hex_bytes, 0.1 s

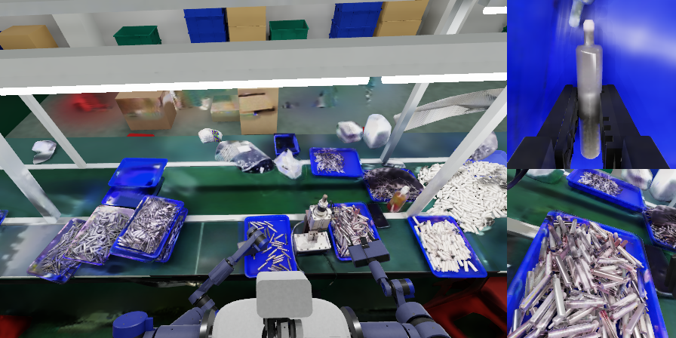R 476 1116 552, 1 36 93, 95 -28 10, 82. L -46 1290 550, -2 100 6, 96 0 28, 10. Camera 1310, -2 74 67, 100 3 0

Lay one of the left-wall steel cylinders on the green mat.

80080080080080080000F7FE7FD7C2800800800FFF
